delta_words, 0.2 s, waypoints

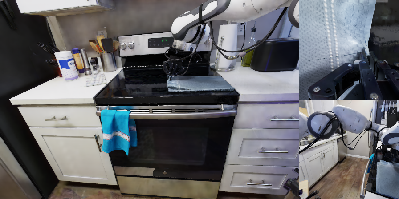R 98 282 829, -33 94 4, -94 -33 12, 10. Camera 325, -3 45 89, 100 8 0

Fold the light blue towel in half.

R left 9 down 13 away 6 tipleft 2 open 26
